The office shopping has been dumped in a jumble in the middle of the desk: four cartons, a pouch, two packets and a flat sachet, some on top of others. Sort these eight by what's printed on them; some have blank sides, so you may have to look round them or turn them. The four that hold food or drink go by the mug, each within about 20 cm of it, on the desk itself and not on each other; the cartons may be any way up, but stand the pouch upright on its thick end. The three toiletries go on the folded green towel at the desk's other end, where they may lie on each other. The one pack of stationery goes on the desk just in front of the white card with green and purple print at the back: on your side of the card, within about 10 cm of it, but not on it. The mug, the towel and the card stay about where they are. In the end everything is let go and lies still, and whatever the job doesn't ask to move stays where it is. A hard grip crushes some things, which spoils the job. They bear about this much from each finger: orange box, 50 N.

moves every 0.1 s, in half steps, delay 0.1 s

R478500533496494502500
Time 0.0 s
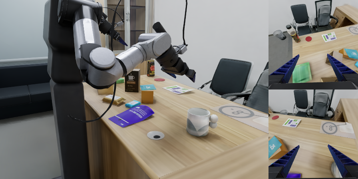C517 R559560491560559554567501426104e471532415 L484532634577561518523500403104e385531611

R457500565494490504500
R437496598492482503500
R428498611492480503500
R424496619492478503500
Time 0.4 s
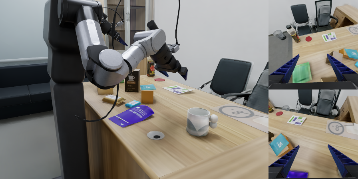C517 R546561511551565556575498434104e478535423 L484532634577561518523500403104e385531611

R424498619492478503500
R424496619492478503500
R424498617494478504500
R424496617494478504500
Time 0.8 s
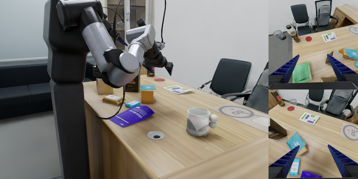C517 R532561531542569559583497444104e487538438 L484532634577561518523500403104e385531611

R424500613494478506500
R426498615494478504500
R426500611494480504500
R424500613496478504500
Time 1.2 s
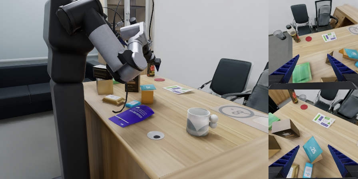C517 R516561555530573561591498458104e493538459 L484532634577561518523500403104e385531611

R426500611496478504500e517476597
R428502609496478502500e518466595
R428500611496478502500
R435502598496482504500
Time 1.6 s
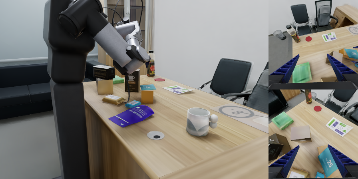C517 R501562578519576563596499472104e495534478 L484532634577561518523500403104e385531611

R446500583498484502500
R473500544498490500500e510472533
R491500513e516480505
R506500498
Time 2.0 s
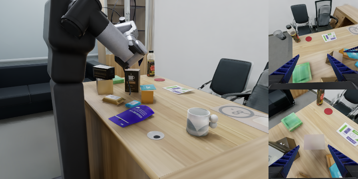C517 R494561588513577563598500480104e494530489 L484532634577561518523500403104e385531611

hold
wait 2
R502518506
R501534512
R501546512
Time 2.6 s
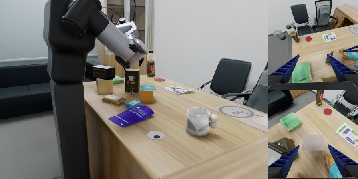C517 R495564590514576563598499479104e495529488 L484532634577561518523500403104e385531611

R499546514e506496496
R499548512e510490497
R505546512
R503536510
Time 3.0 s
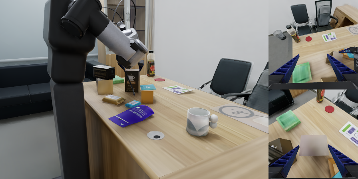C517 R495573593514576563598500479104e495529488 L484532634577561518523500403104e385531611

R499528508
R498516504500500500469e506492500
R498508502500500500469e510490499
R500500500500500500480
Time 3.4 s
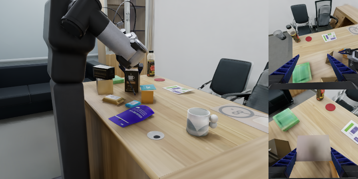C517 R495577594514576563598500480092e495529489 L484532634577561518523500403104e385531611

R500500500500500500481
R500500500500500500482
R500500500500500500482
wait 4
R500476500
R500454500
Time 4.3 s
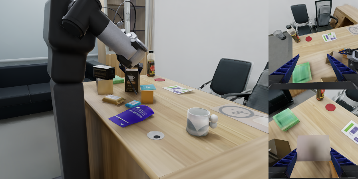C517 R495577593513577562598500479091e496528489 L484532634577561518523500403104e385531611

R502438506
R500440504e523464510
R502464502e518472503
R502486504
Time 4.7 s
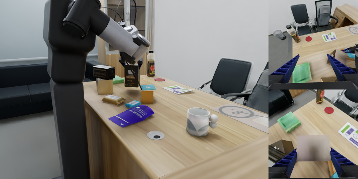C517 R495566594514577563598500479091e499523490 L484532634577561518523500403104e385531611

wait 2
R498496502
R498496502
hold
R502466496
R505436492
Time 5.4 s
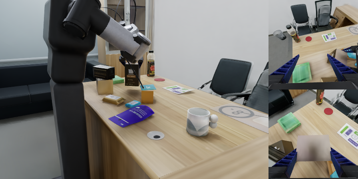C517 R495565593513577562598500479091e501521490 L484532634577561518523500403104e385531611

R528414472502506500490
R544414447498512500490
R566432420498516500490
R571452407498516502490e541476427
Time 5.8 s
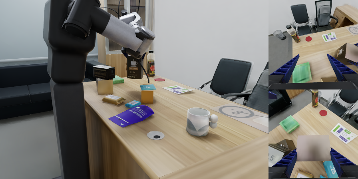C517 R505547580518578560596500471091e507515482 L484532634577561518523500403104e385531611

R579482395496518502490
R577496397498518500490
R569508406498516502490
R560510418498514502490
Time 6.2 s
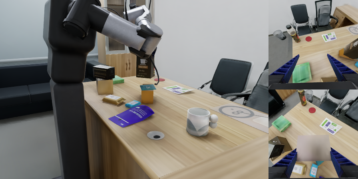C517 R519546562524579556592500461091e511513468 L484532634577561518523500403104e385531611

R560512420498514500490
R564514414498516500490e500490414
R571518403498518502490e494490405
R575518395498518500490
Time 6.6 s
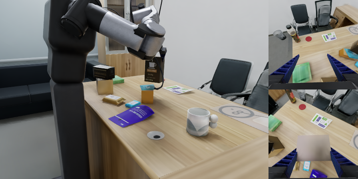C517 R532549544529580552587500451091e511512451 L484532634577561518523500403104e385531611

R578520391498518500490
R577518393498520500490
R580520391500522500490
R580520391500520500490
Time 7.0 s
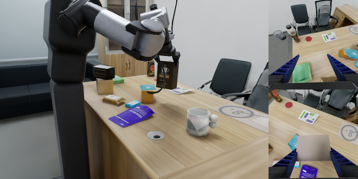C517 R550553520537580547579500439091e506510431 L484532634577561518523500403104e385531611

R580520389498520500490
R580520389500520500490
R580520389500520500490
R580520389500522500490e472498464
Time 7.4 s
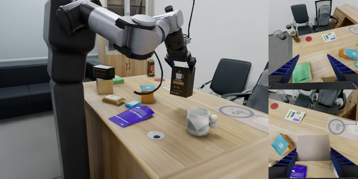C517 R566557498543580541570499429092e500508421 L484532634577561518523500403104e385531611

R569516402500518498490e478502474
R560516416500516498490
R560516414502516498490
R567516406502518498490
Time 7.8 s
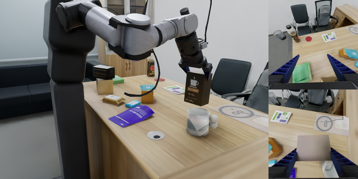C517 R578559483548579538563499422092e497507417 L484532634577561518523500403104e385531611

R573522395500520498490
R578526391502520498490
R573536393504520498490
R571544401504518498490
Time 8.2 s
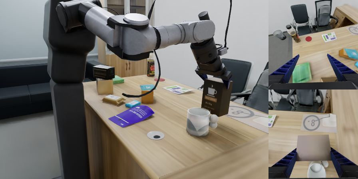C517 R593565462554578532553499415092e497508417 L484532634577561518523500403104e385531611

R551550429502514498490
R531554456502510498490
R511546483
R503530492
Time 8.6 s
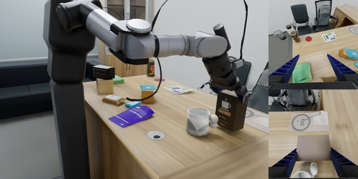C517 R600576451557577530547500412091e498512420 L484532634577561518523500403104e385531611

R502512500
R502504500
hold
hold
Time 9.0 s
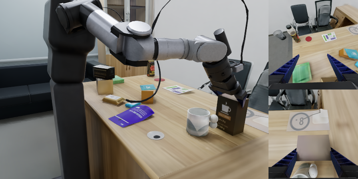C517 R600577451557577530547500412091e498513421 L484532634577561518523500403104e385531611

hold
R500500500500500500514
R500500500500500500514
R500500500500500500510
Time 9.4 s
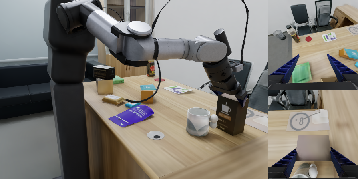C517 R601576452557576530547500412103e498513421 L484532634577561518523500403104e385531611

hold
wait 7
R500472498
R500444498
R496412502506506504500
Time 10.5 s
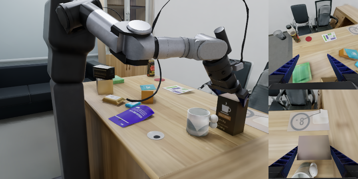C517 R600569451556577530546501411103e498509419 L484532634577561518523500403104e385531611

R485400509513512511500
R475420514523520516500
R465450518530526524500
R453484515532530530500
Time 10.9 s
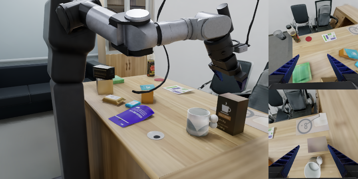C517 R594556455550579536529524407103e498504416 L484532634577561518523500403104e385531611

R457490511534534530500
R453502513532532534500
R455508515530534534500
R453516515530534536500
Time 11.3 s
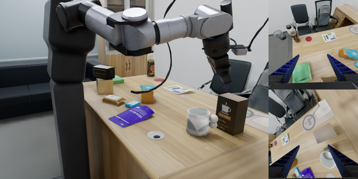C517 R584556458540581544496549413103e496505415 L484532634577561518523500403104e385531611

R451520517530532536500
R453520515527534538500
R451522515525534538500
R453520517525534540500
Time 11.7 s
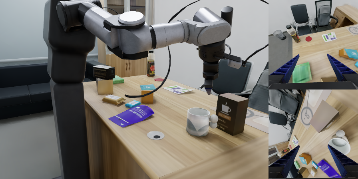C517 R575560461531581551464559428103e494507414 L484532634577561518523500403104e385531611

R451522517525532540500
R453522515523532542500
R451524513521532544500
R453520515519534543460
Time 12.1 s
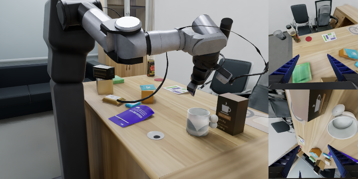C517 R565564464519579559431553451103e491511413 L484532634577561518523500403104e385531611

R451522515519534543460
R451520517517530543460
R451522517517530545470
R453520517515530545483e482526501
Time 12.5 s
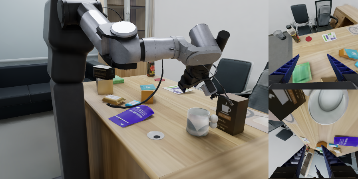C517 R555568468509575566408531477046e487515412 L484532634577561518523500403104e385531611

R451522515513530547494
R453518517513530547500
R451520517513528549500
R449522517511526549500
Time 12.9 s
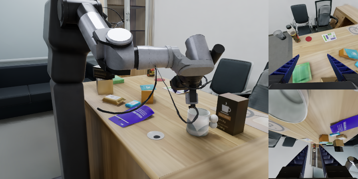C517 R544572472497569573400492503040e483519411 L484532634577561518523500403104e385531611

R451522515509528551500
R449522517507526551500
R449522517507524551500
R449524517506524553500
